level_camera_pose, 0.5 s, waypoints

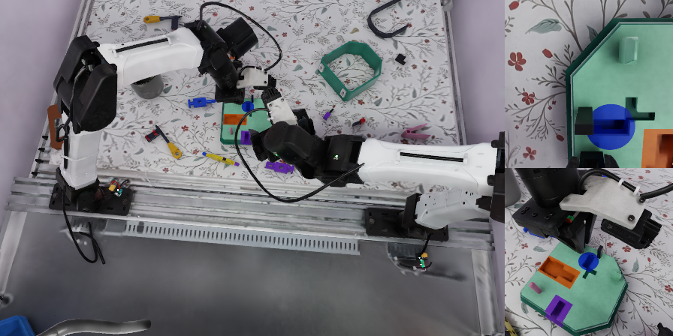R 45 696 331, -38 58 72, 88 -1 47, 93. L -30 790 451, 27 96 0, -4 1 -100, 16. Camera 854, 0 95 31, 100 -1 0
R511674333462558572588499547093 L492698363527596500496501400016

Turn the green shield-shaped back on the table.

L492702362525597499496500400000
